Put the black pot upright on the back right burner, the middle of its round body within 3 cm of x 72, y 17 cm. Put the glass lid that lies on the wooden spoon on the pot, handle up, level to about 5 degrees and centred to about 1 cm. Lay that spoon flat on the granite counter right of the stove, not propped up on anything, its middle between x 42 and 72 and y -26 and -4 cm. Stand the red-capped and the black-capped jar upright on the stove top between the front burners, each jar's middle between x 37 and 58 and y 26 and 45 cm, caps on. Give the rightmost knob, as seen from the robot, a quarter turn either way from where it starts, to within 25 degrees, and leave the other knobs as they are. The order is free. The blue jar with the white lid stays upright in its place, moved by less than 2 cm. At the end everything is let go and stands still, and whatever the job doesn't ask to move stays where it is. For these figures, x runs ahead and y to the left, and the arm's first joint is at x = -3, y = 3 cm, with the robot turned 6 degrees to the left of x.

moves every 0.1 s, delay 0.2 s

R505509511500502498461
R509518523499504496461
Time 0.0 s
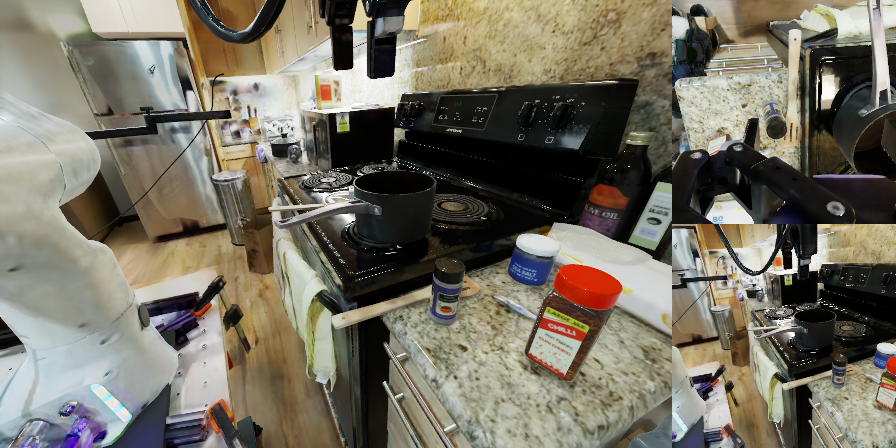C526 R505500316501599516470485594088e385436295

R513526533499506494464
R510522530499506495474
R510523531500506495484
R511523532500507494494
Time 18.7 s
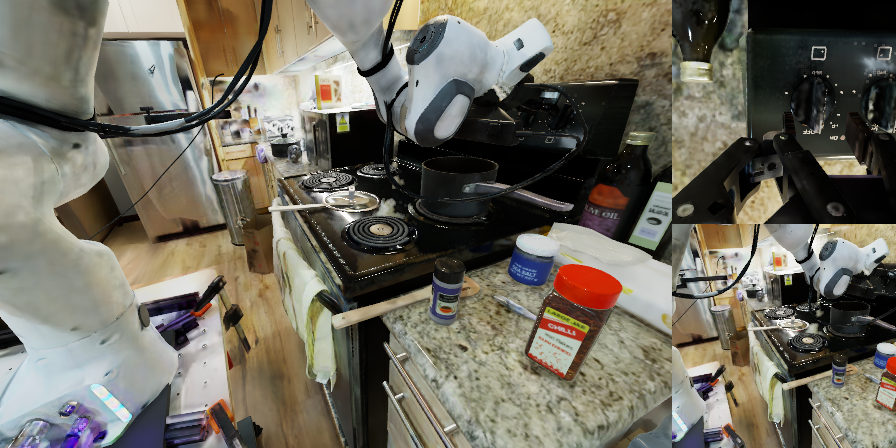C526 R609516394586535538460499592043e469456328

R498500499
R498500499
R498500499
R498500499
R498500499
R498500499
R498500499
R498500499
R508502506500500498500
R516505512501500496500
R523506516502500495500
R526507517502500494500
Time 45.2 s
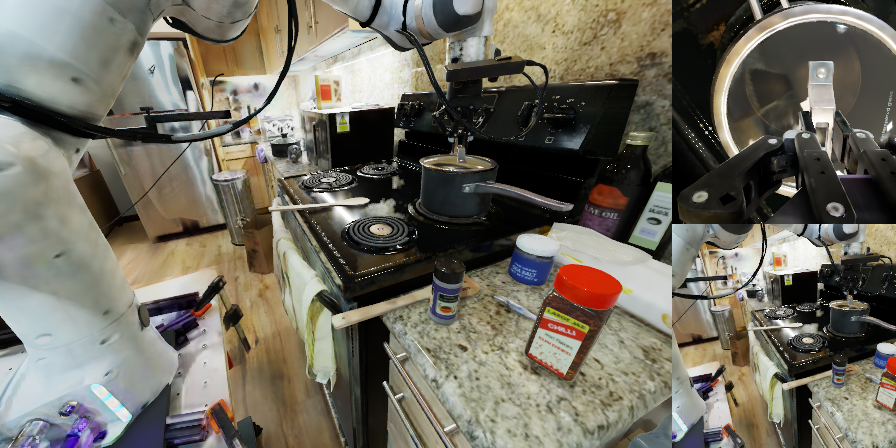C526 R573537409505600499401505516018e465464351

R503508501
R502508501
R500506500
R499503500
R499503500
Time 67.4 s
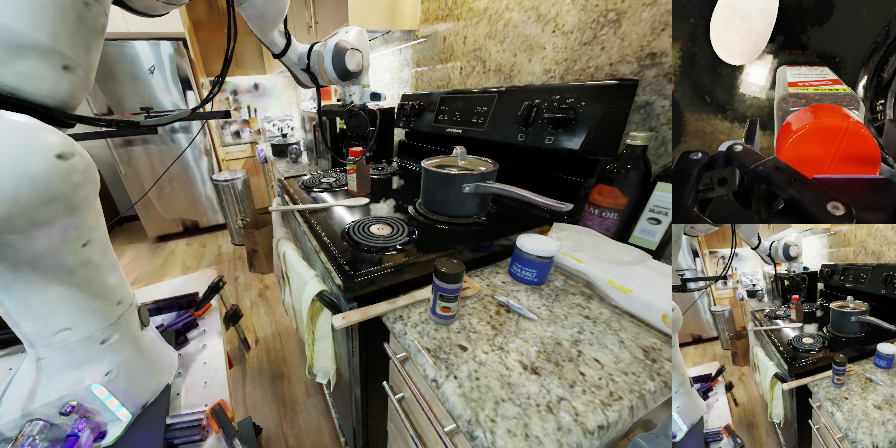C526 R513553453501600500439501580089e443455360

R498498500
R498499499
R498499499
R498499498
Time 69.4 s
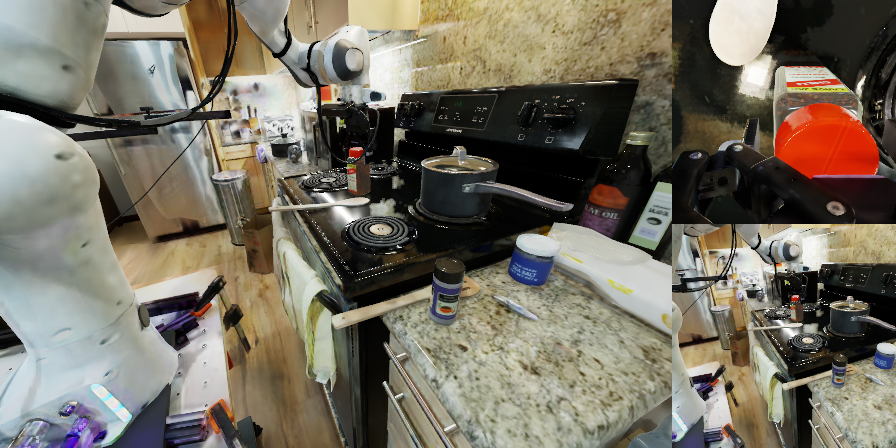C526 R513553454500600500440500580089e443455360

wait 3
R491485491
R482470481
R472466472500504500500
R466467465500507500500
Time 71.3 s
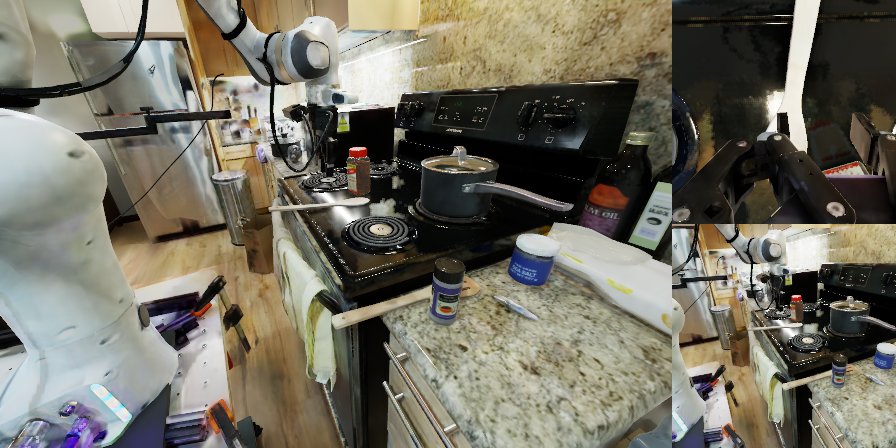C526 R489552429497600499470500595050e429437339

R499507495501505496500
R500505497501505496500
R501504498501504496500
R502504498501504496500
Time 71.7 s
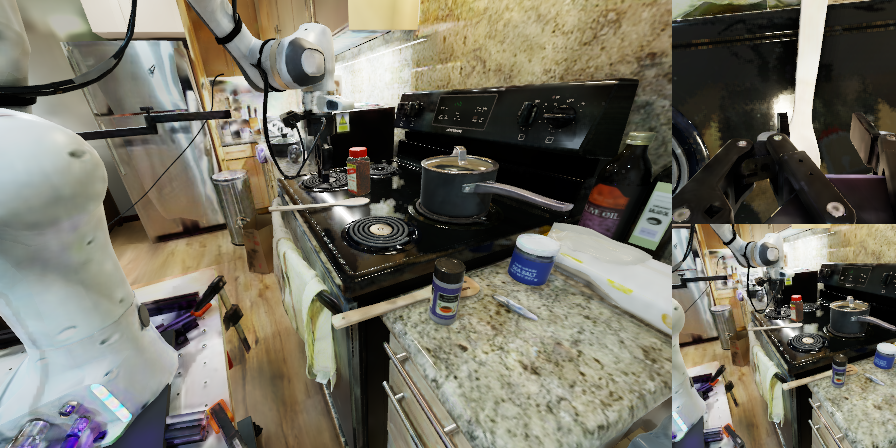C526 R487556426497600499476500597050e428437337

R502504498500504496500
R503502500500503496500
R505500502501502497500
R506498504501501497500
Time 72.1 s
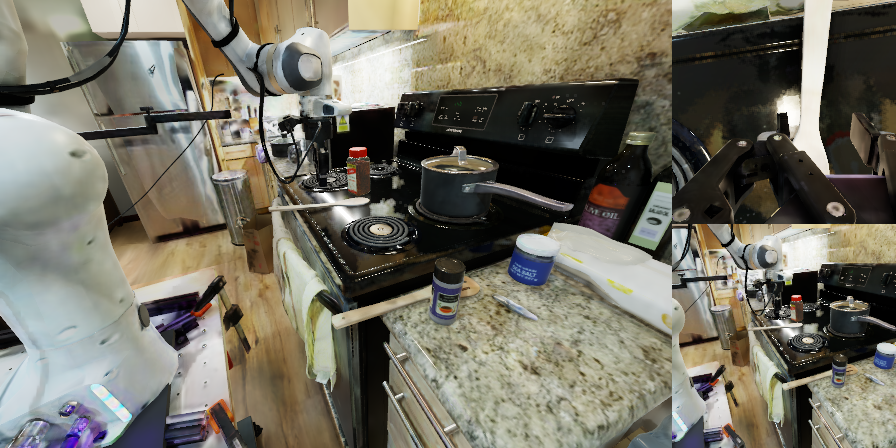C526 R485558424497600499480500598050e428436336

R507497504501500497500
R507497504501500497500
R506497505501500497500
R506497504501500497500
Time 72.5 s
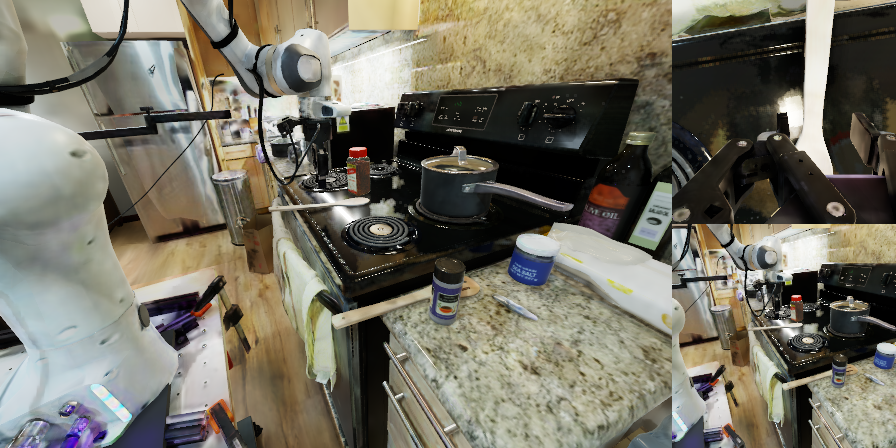C526 R485558424497600499481501598050e428436336

R504498503
R502499502
hold
hold
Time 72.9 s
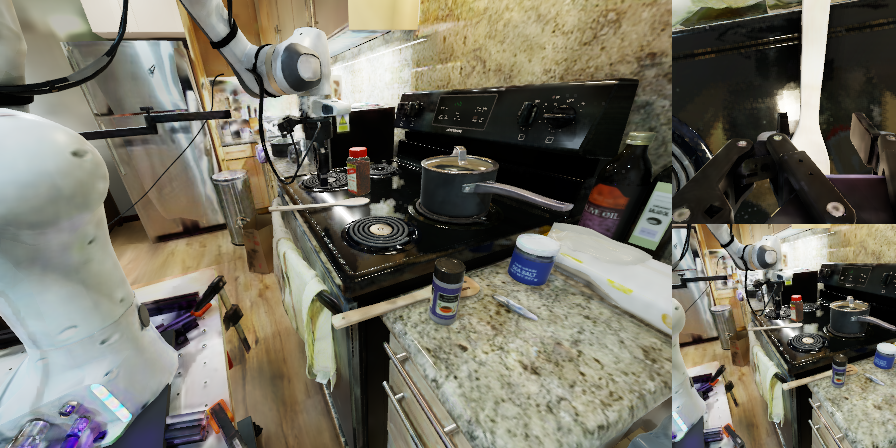C526 R486557425500600500481500598050e428436336

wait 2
R501515500
R501530501
R501542501
R501551502
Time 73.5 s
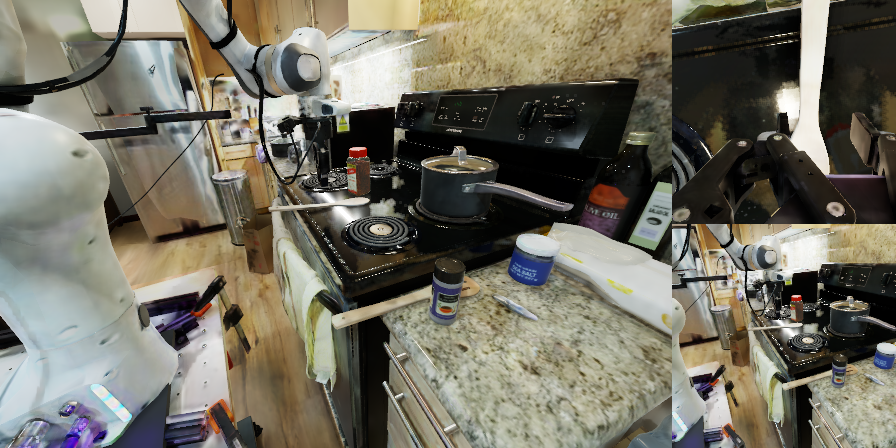C526 R486558425500600500481500598050e428436337

R501554504499499501500
R500543505
R500531506
R499518506
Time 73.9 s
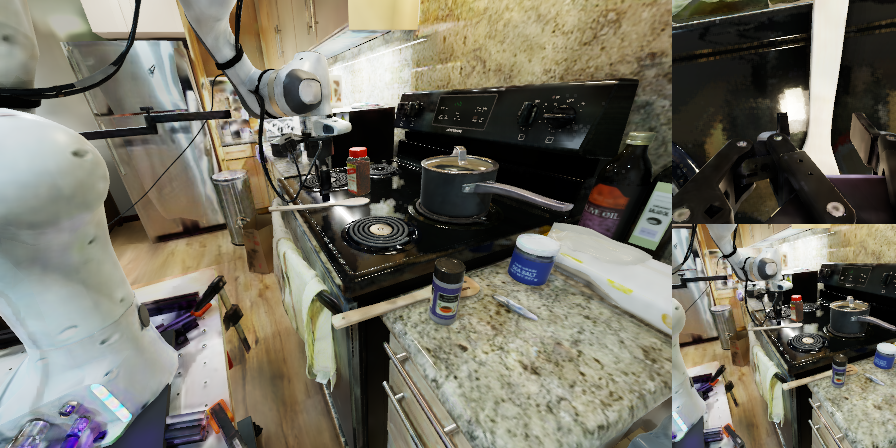C526 R487570424501600499481501598050e430439341

R498510506
R498505506
R498504506
R498504506501499502460
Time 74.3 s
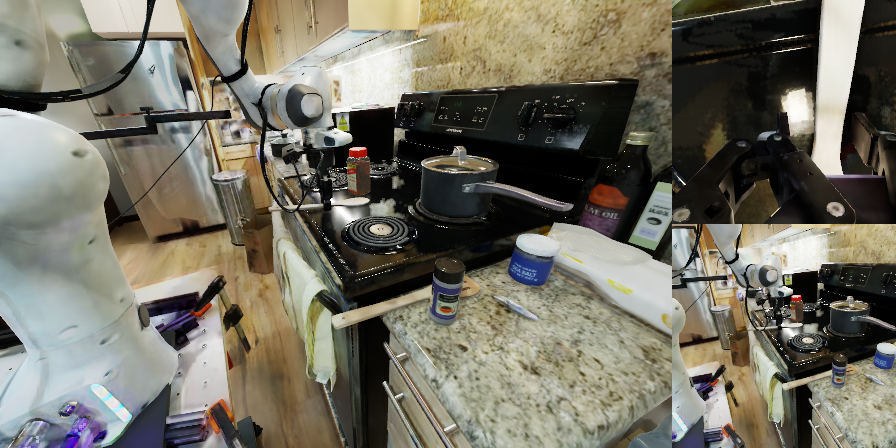C526 R487576424502600499481502598050e431441345

R498504506501499502460
R498504506501499502460
R500504505501499501465
R501503503500499501475
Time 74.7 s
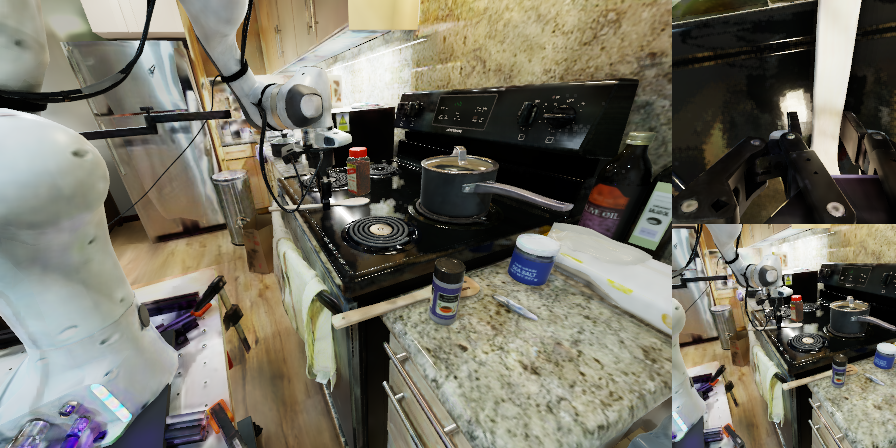C526 R486576425501600499481501598031e431441345

R502503501500500501480
R502503500500500501481
R501503499499500500481
R501503499
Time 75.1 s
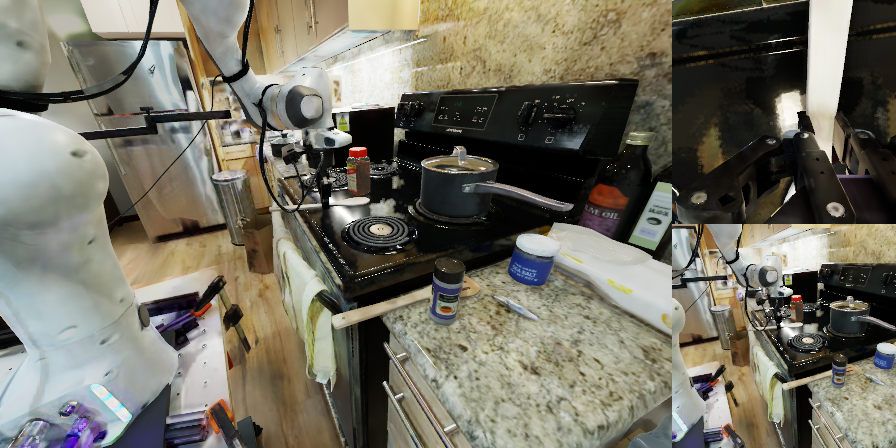C526 R486576426500600500480500598020e432441345

R500503498
R500503498
R500503498
R500488498
R500473498
R500458498
R499445497
R498452494
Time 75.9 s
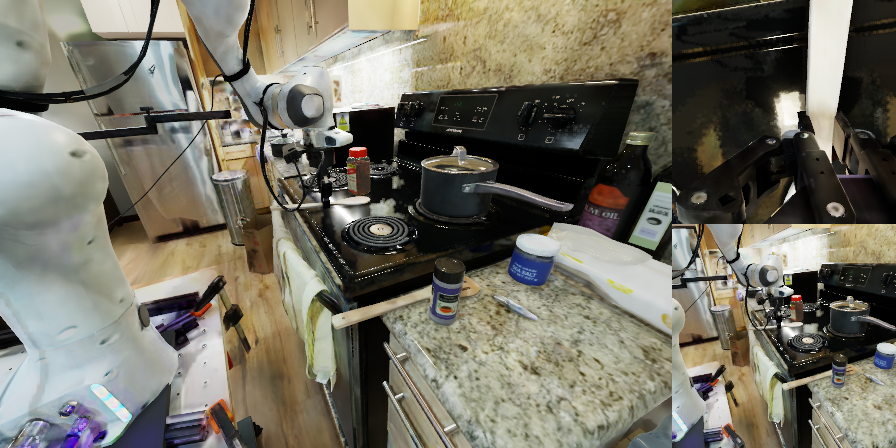C526 R487575427500600500480500598020e432441345

R498464492
R497478490
R498488489
R498492489
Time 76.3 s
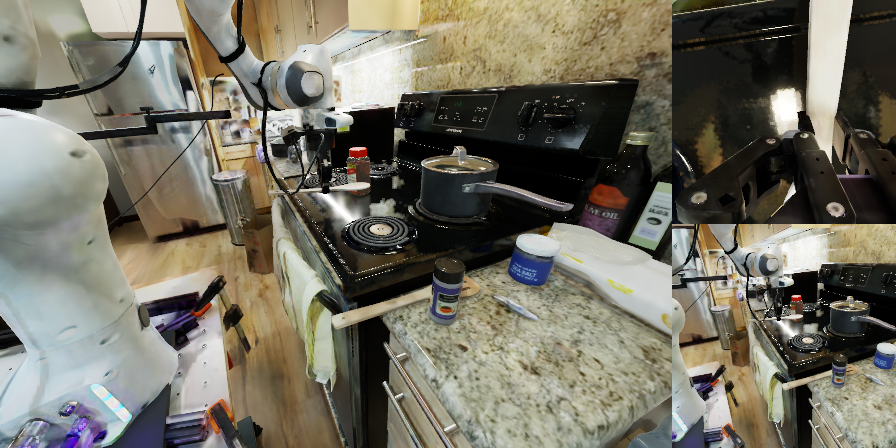C526 R487564428499600501479499598020e430439341

R498492490
R498492491
R498492493
R498494495
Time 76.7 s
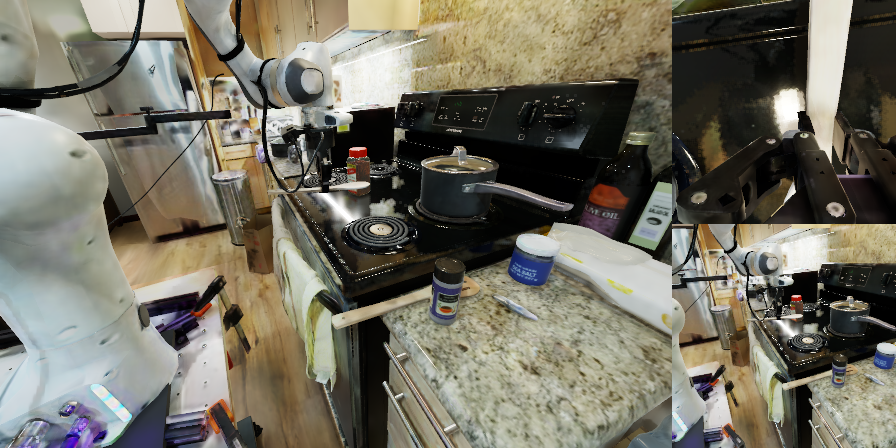C526 R487563427500600500479500598020e430438340

R498497496
R499500498
R500502499
R501502501
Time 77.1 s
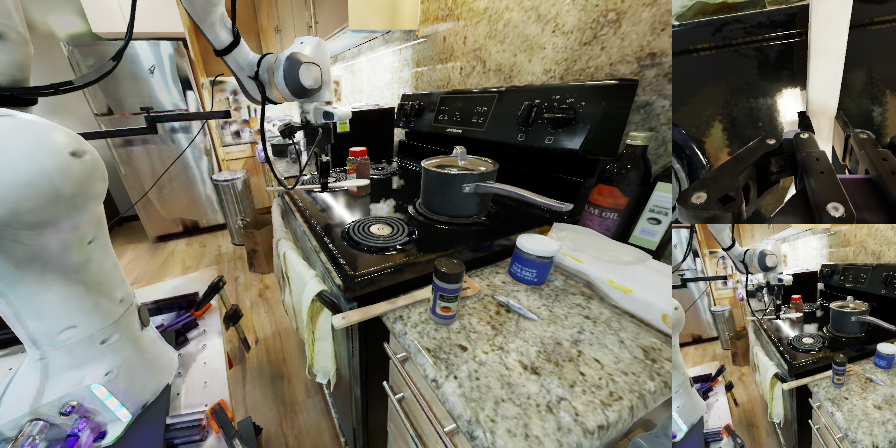C526 R486561426500600499480501598020e429437338

R501502502
R501501502
R501501503
R501501503
R501501503
R501501503
R501501503
R501501502
R502501502
R502501502
R502501502
R501501502
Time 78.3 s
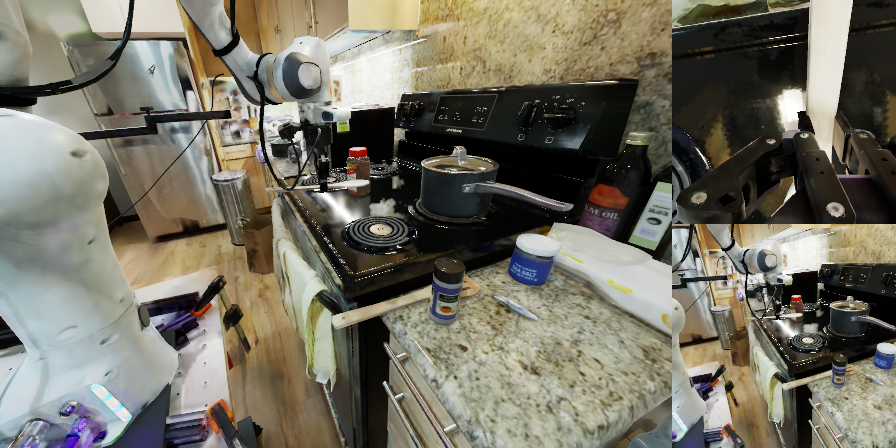C526 R486561425500600499480501598020e428437338

R501501502
R501501502
hold
hold
hold
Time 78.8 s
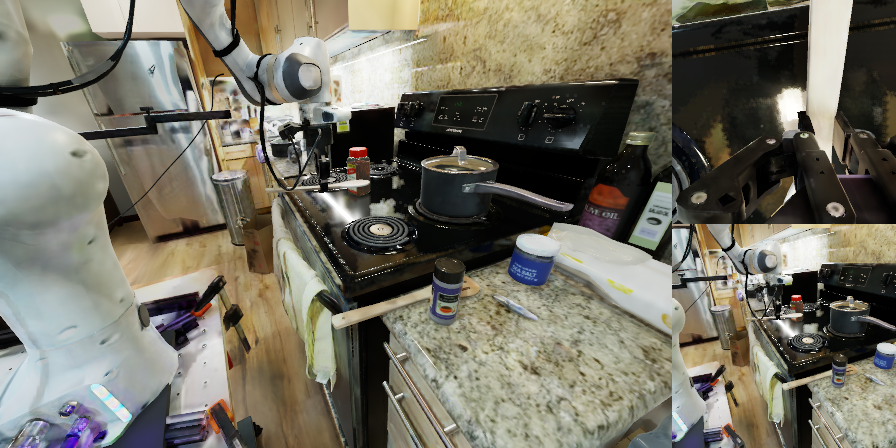C526 R486562426500600499480501598020e429437338

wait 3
R506498486
R512497472
R517496460500498501490
R513495463
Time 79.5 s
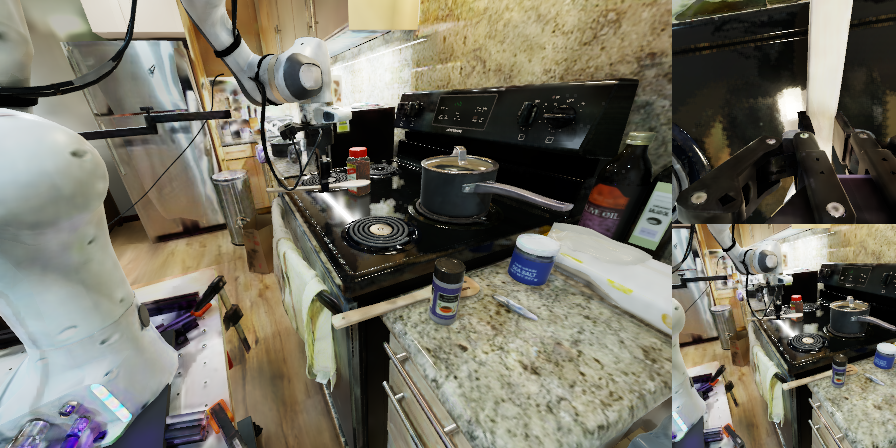C526 R488562425501600499480501598020e429437338

R511493458
R510491456501497500490
R511490451501497500490
R507491459502497500490
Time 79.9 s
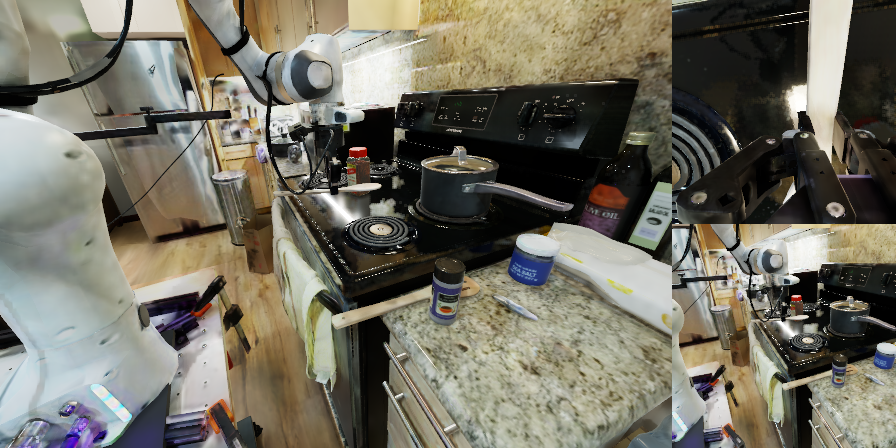C526 R494562416500600498480502598020e430436335

R508491457502497500490
R509491456502497500490
R511492452501497500490
R508493460501497500490
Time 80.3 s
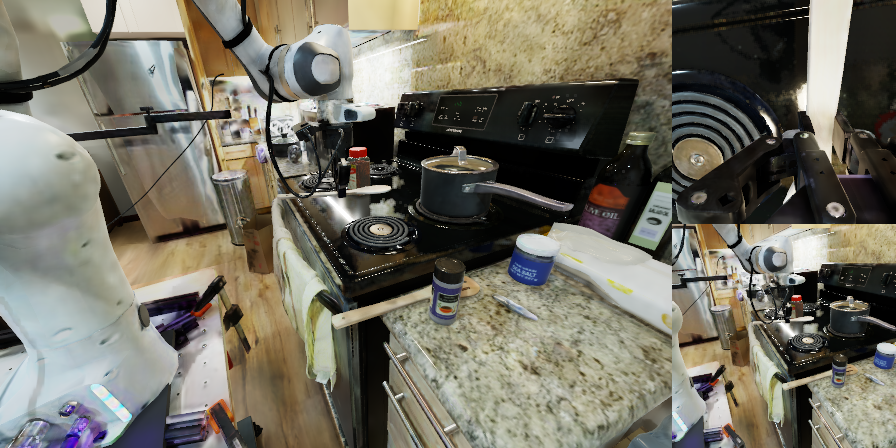C526 R499560406500600499479501598020e429435330

R509493459501497500490
R510493458501497500490
R512493454501496500490
R508493461501497500490
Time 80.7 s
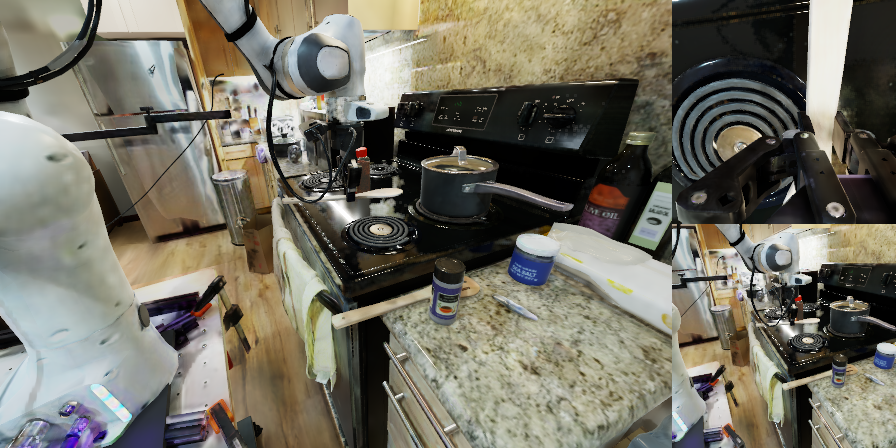C526 R505559395500600499478501598020e428433325

R509493460501497500490
R510493459501497500490
R513493455501496500490
R508494463501497500490
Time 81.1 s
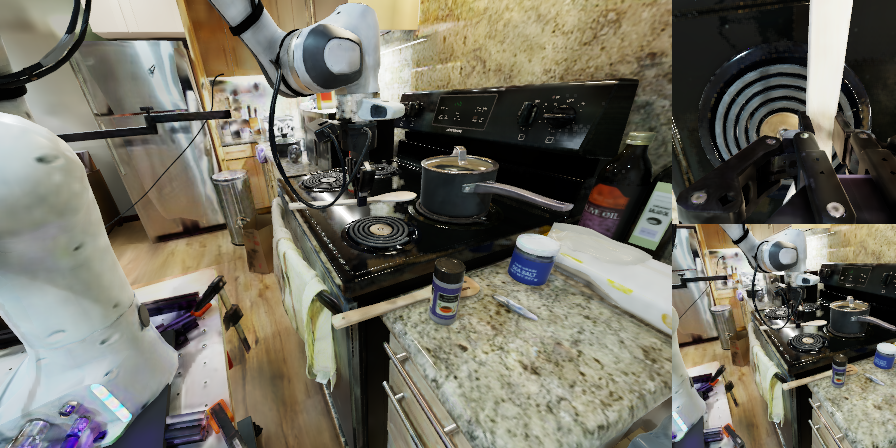C526 R510558384500600499477501597020e428433322

R509494462501497500490
R510494461501496500490
R513494457501496500490
R509495464501497500490
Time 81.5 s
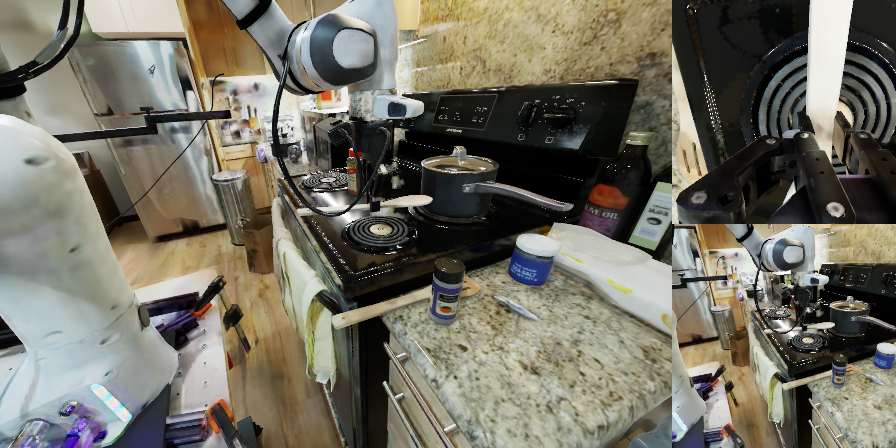C526 R516557374500600499476501597020e428432319

R510495463501497500490
R512495463501496500490
R515495459501496500490
R512495467501497500490
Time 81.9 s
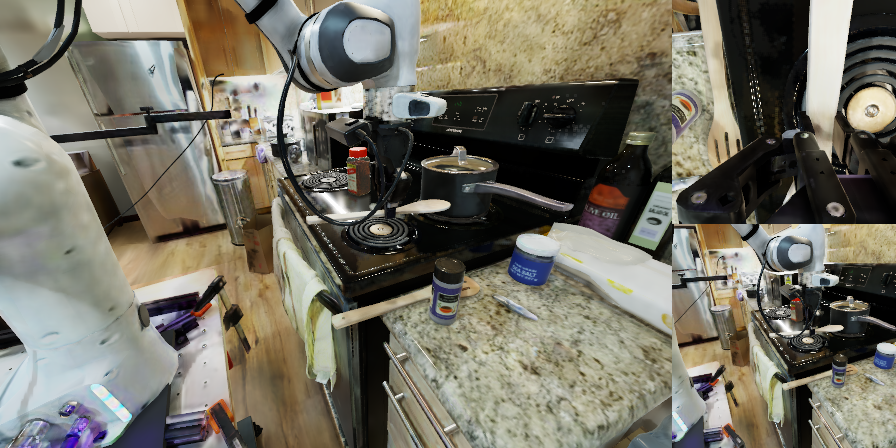C526 R522557363500600499475501597020e429432317

R516495467501497500490
R519495467501497500490
R523496464501497501490
R519497470
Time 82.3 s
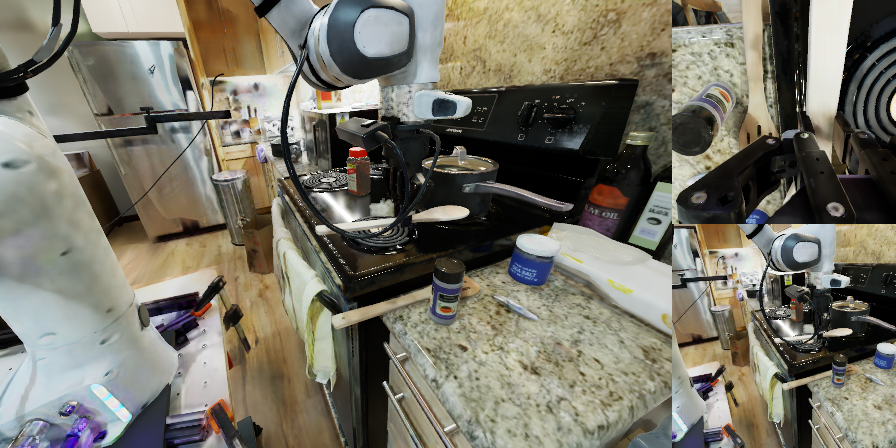C526 R527556353501600499473501596020e430432315

R521500470500497502490
R523501471500497502490
R526502468501497502490
R521502474501498502490
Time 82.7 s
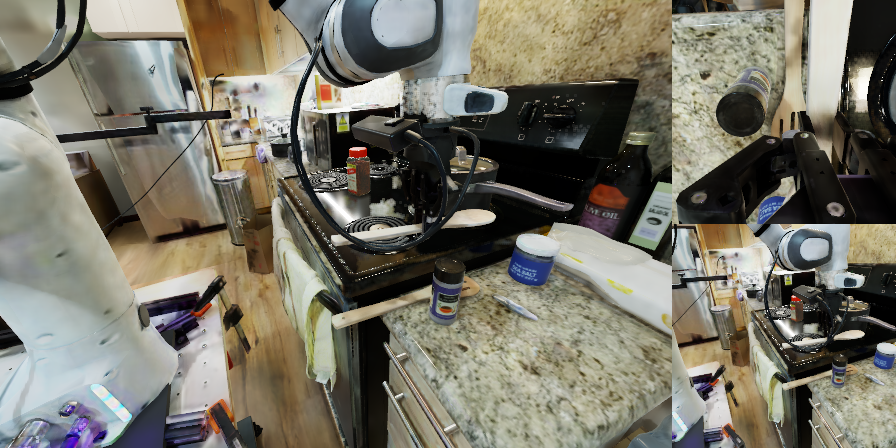C526 R534555343502600499472501596020e431433315

R523502473501498503490
R525503473501498503490
R530503470501497503490
R524503476501497503490
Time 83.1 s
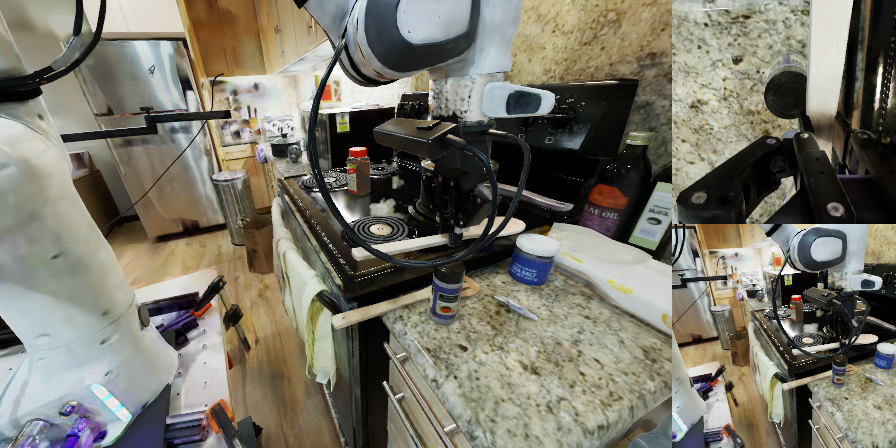C526 R542556334502600499470502596020e436434317

R526504475500497503490
R528505476501498502490
R533506473501498502490
R526505478501498502490
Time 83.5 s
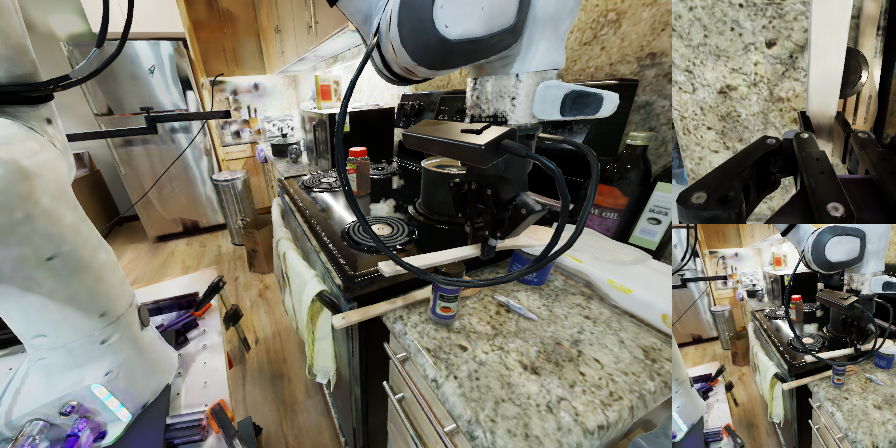C526 R550556326502600499469502595020e442436319

R527508476501498503490
R529511476501497503490
R533513473502497503490
R527511479502498503490
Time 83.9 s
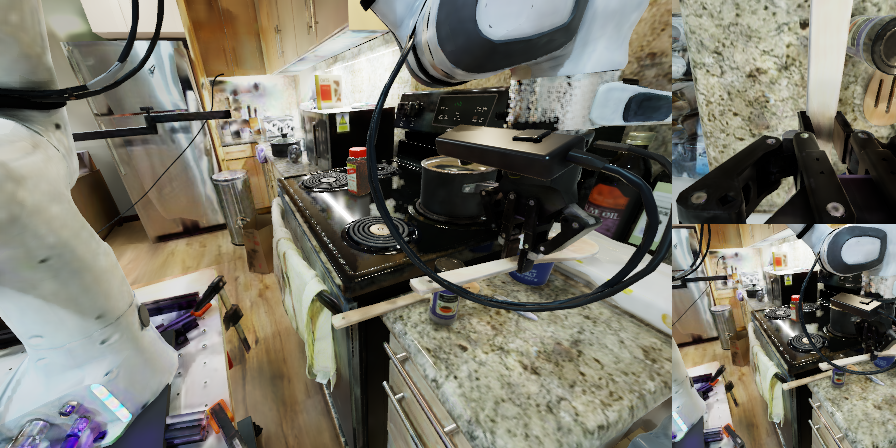C526 R558558318502600498468502595020e449440322

R526519480502498503490
R525525483502498502490
R527532483502498502490
R521527487502498502490
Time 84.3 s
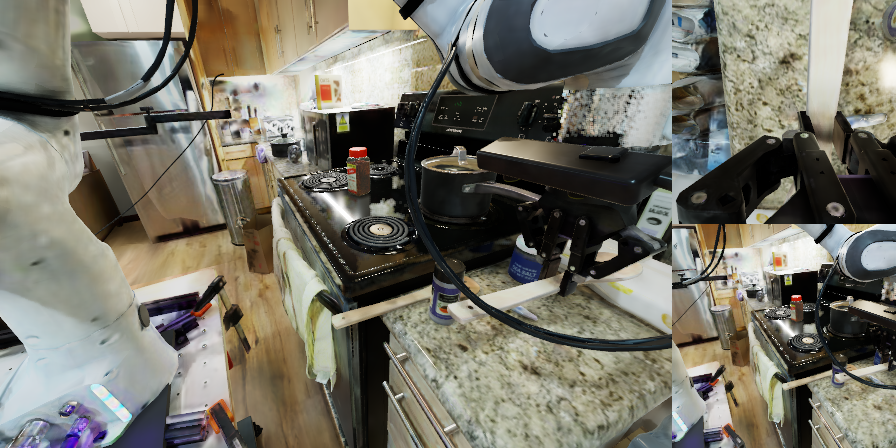C526 R567561310502600498467503594020e457445324

R518533490502498501490
R515537494503498501490
R513539496503499500490
R512536497503499500490
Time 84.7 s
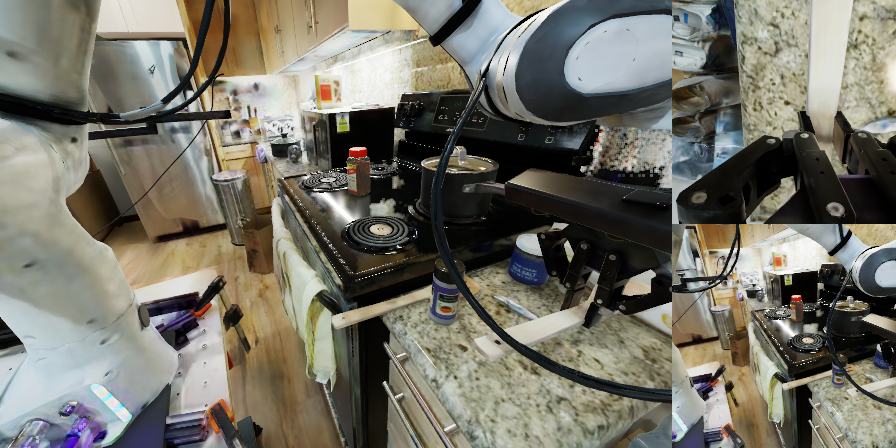C526 R572570305500600497466503594020e465452325

R509532498503499500490
R507527500503499499490
R506522501503499499490
R505518502503499499490
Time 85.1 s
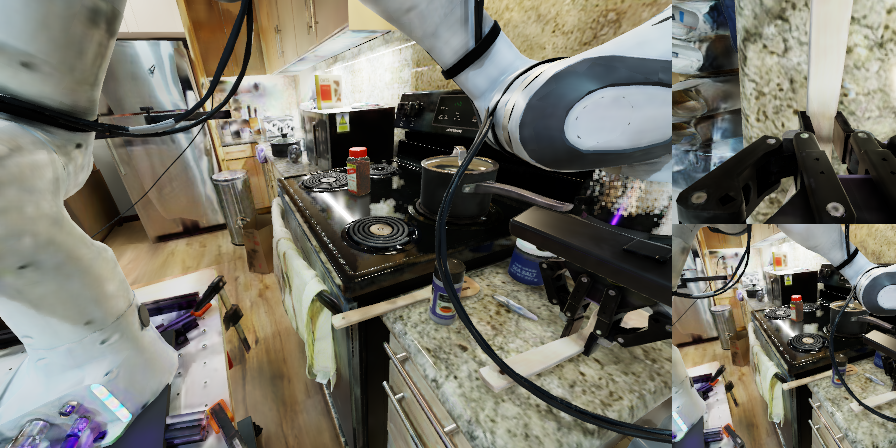C526 R574580304499600497465502594020e471457325

R504515502503500499490
R504513502504500499490
R503510502504500499490
R503510502504500499490
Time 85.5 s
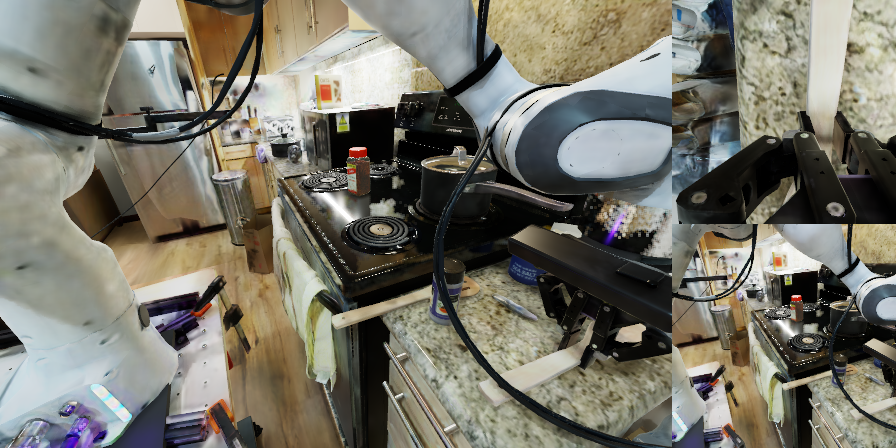C526 R574585304499600497465503594020e473460326

R503510502503499499490
R503509502503499499490
R503508502503499499490
R503506502504500499490
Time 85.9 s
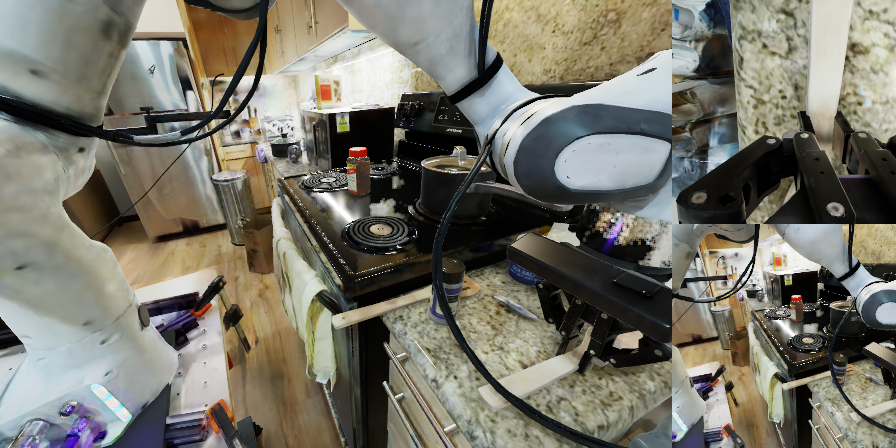C526 R574588304499600497465503594020e474461326

R502504502504500499490
R502503502504500499518
R502502502503500499518
R502502502503500499518
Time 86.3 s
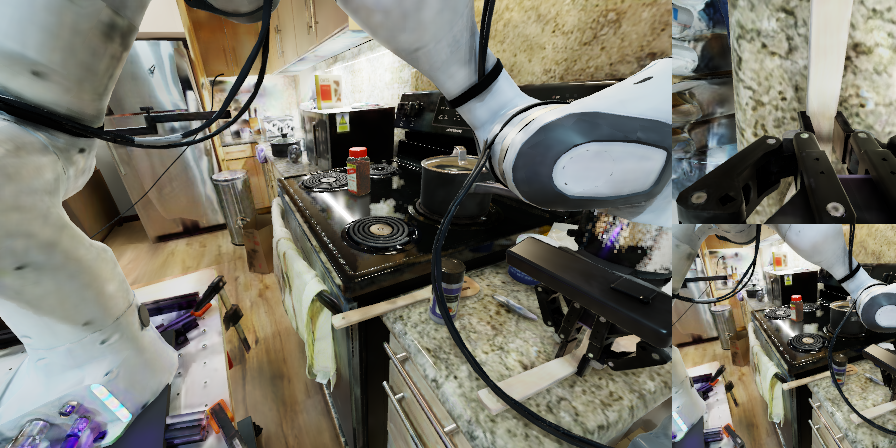C526 R574589304499600497465503594020e475462326

R502502502503500499509
hold
hold
hold
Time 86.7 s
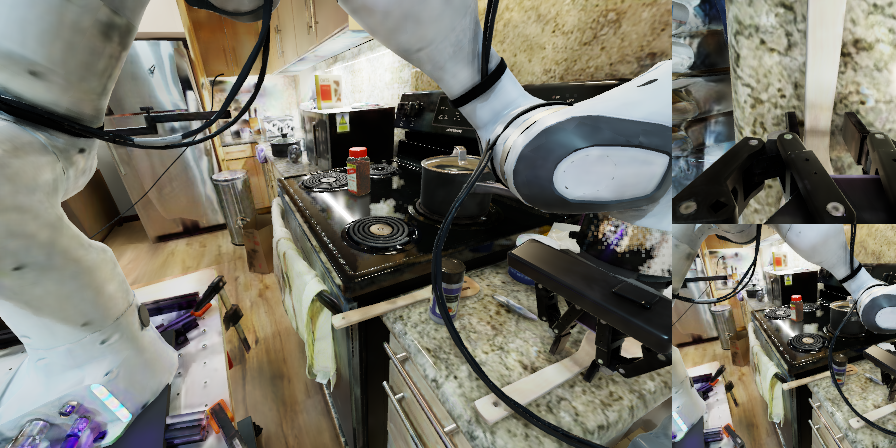C526 R575589304500600499465501594038e475462325

hold
hold
hold
hold
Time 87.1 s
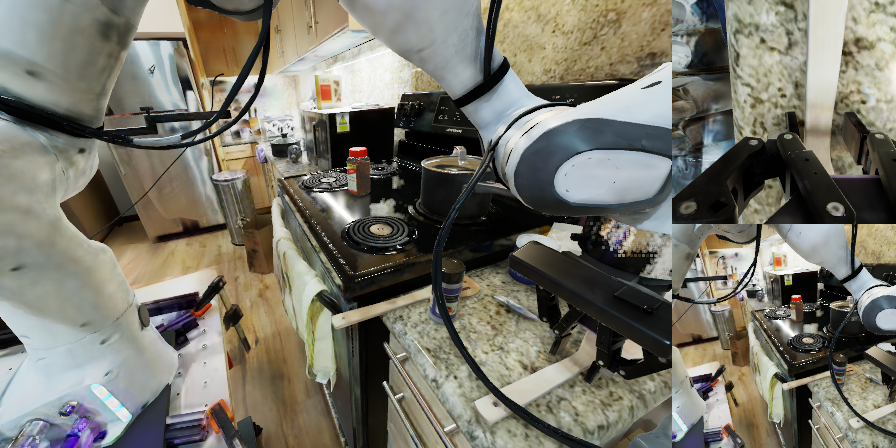C526 R575590304500600500465500594038e475462324

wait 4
R494477503
R489455507
R475439517
R457430525
R456448521500501503535
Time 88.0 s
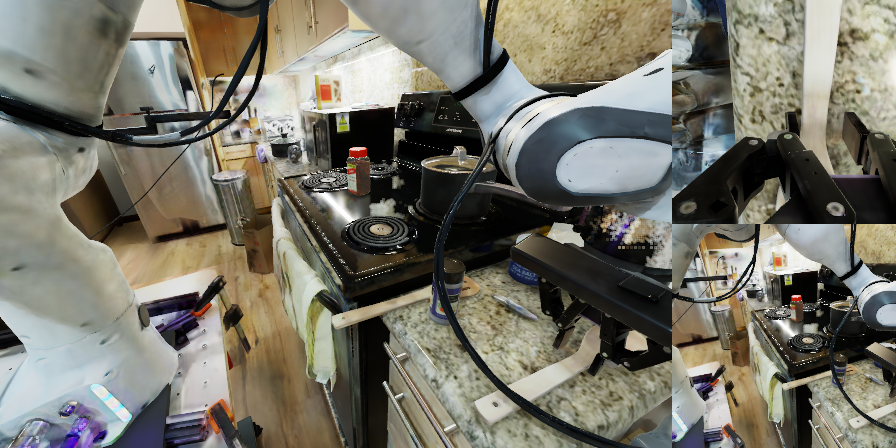C526 R576585305502600500464500593038e473460324

R445454525500501503535
R438459526499501503531
R436465525499502503522
R436467526499502503512
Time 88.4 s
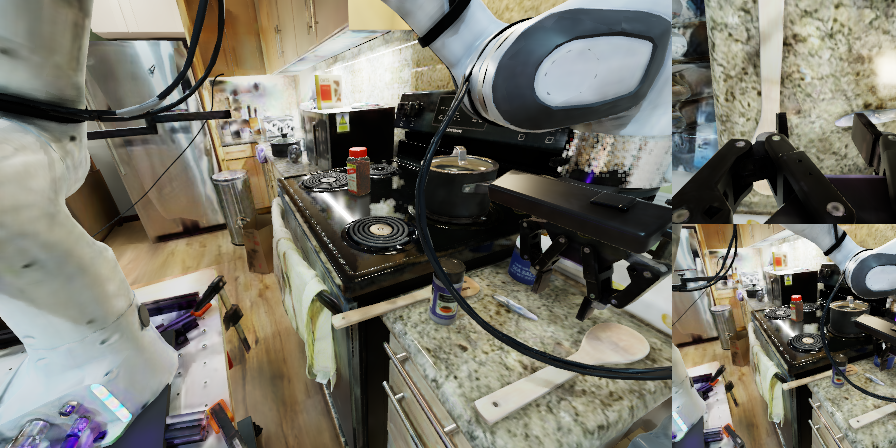C526 R569569313503600501463500593056e461448324

R440471523500502503500
R450478515500502503500
R455483512
R460487508
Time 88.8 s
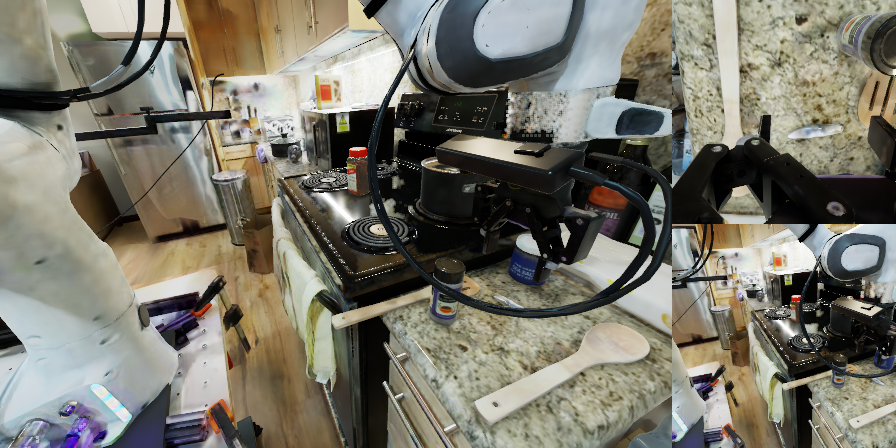C526 R557560322502600500463501593072e449440322

R464490507
R468491506
R472492505
R475493503
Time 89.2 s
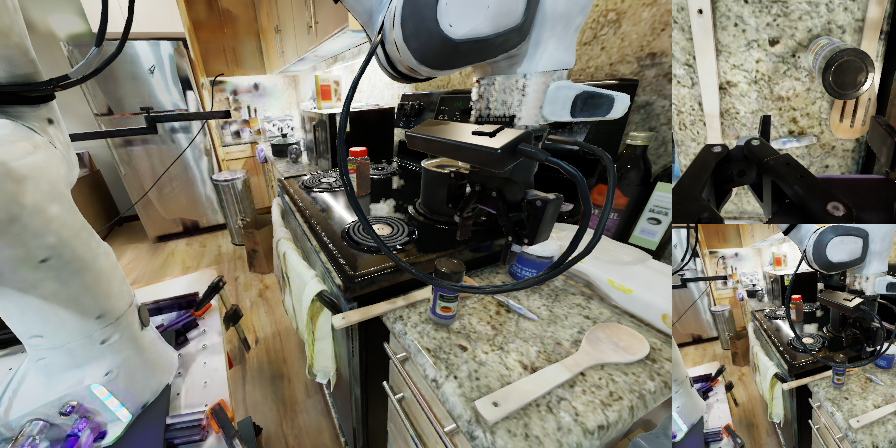C526 R549556326501600501464500593072e441436318

R477494502
R479494502
R479494502
R480494502
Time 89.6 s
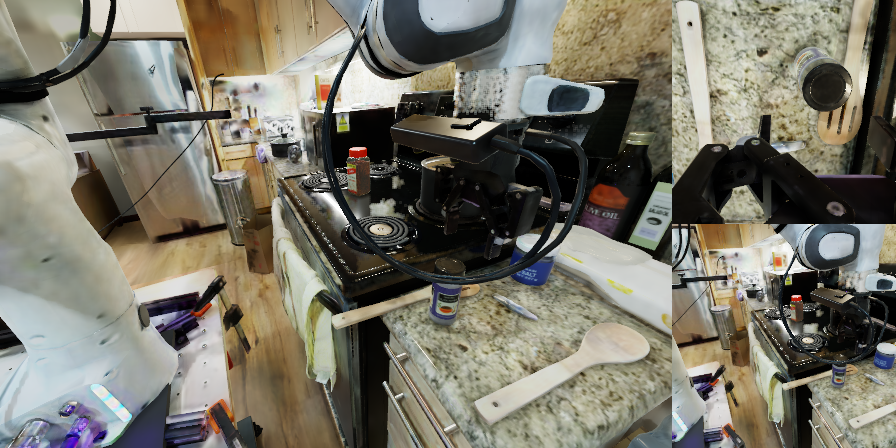C526 R545555328501600501464499593072e437434316

R482495501
R484496500
R486497499
R488498498
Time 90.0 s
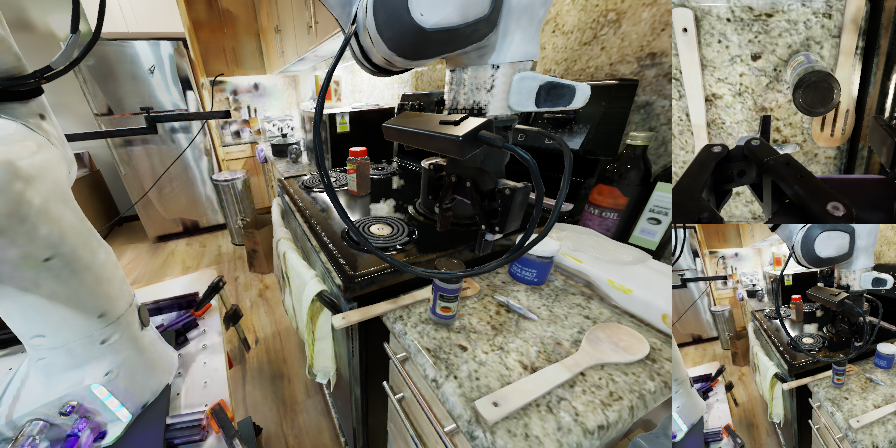C526 R542554329501600501464499593072e435434315

R490498499
R494498499
R497499499
hold
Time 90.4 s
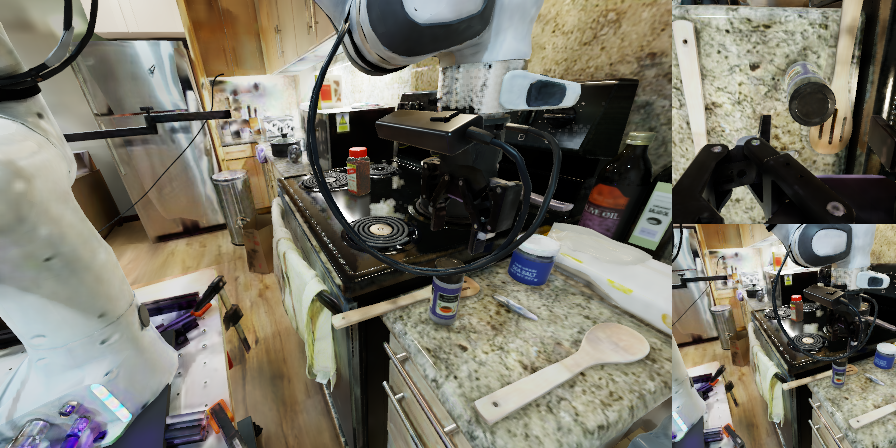C526 R540553329500600500465500594072e434433314

hold
hold
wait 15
R502499501
R502514500
